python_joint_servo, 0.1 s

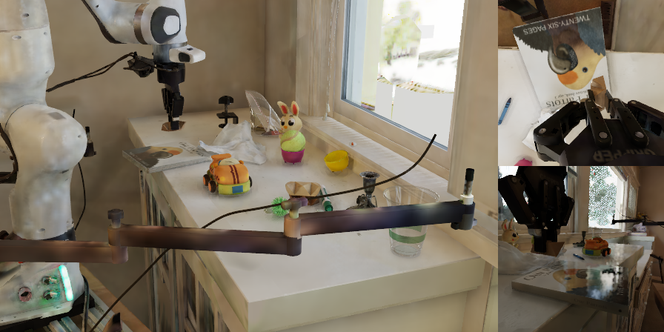R joints 11 -3 20 -129 0 127 46, 444 264 75, 0 0 -100, 25 97 0, 21. Camera -326 -1121 515, 56 76 -33, 81 -59 0
arm.servo_j([0.192, -0.046, 0.343, -2.251, 0.009, 2.220, 0.799])
arm.gripper.move(0.021)

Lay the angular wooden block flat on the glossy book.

arm.servo_j([0.191, -0.046, 0.341, -2.255, 0.009, 2.222, 0.797])
arm.gripper.move(0.000)
